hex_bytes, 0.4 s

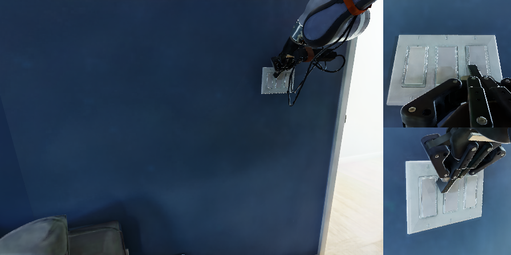R 366 -23 828, -16 70 69, -97 0 -22, 0. Camera 397, -1 23 97, 100 4 0

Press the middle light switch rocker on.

74D6D78AF800800800FF6
